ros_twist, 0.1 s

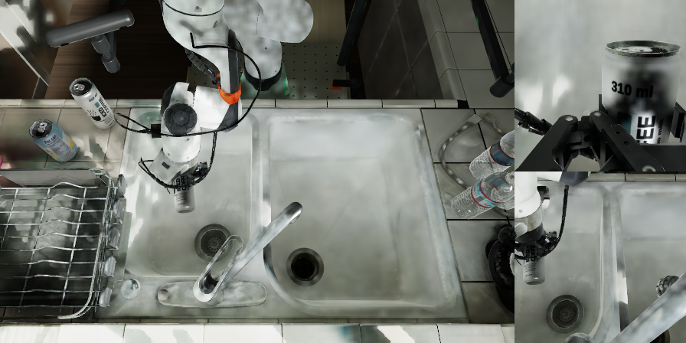R 347 -221 -114, 1 -20 -98, -19 96 -19, 54. Camera 736 23 839, -41 -2 -91, -5 100 0

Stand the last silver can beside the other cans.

twist: {linear: {x: -0.002, y: 0.003, z: -0.004}, angular: {x: 0.03, y: -0.04, z: 0.02}}
gripper: {position: 0.053}
